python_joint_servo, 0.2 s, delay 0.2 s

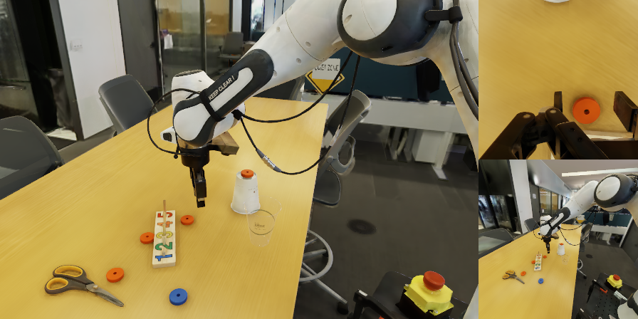R joints -17 38 17 -96 -18 130 -47, 673 -39 67, -3 -6 -100, -83 56 -1, 55. Camera 90 485 555, 58 -69 -43, -75 -66 3
arm.servo_j([-0.293, 0.659, 0.290, -1.670, -0.310, 2.274, -0.827])
arm.gripper.move(0.055)

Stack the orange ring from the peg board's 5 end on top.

arm.servo_j([-0.287, 0.705, 0.311, -1.649, -0.281, 2.319, -0.812])
arm.gripper.move(0.056)
